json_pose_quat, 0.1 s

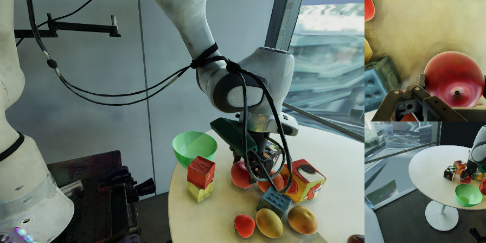R 546 -75 44, 0 0 -100, -1 100 0, 72. Camera 226 -362 429, 33 81 -48, 93 -36 2
{"arm": {"position": [0.546, -0.075, 0.044], "rotation": [0.001, 0.003, -1.000, -0.002], "gripper": 0.072}}

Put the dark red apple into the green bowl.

{"arm": {"position": [0.546, -0.076, 0.068], "gripper": 0.032}}
